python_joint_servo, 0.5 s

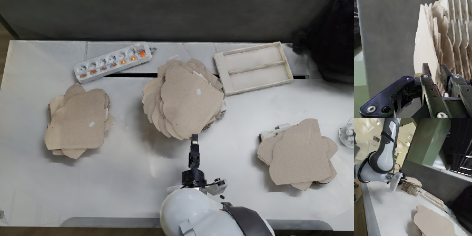R joints 33 28 -5 -155 -150 94 93, 512 108 149, 99 -5 -9, -9 0 -100, 21. Camera 255 167 1193, 30 0 -95, 0 -100 0
arm.servo_j([0.568, 0.481, -0.091, -2.706, -2.618, 1.646, 1.619])
arm.gripper.move(0.021)

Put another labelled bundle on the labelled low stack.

arm.servo_j([0.582, 0.432, -0.104, -2.730, -2.617, 1.665, 1.608])
arm.gripper.move(0.000)
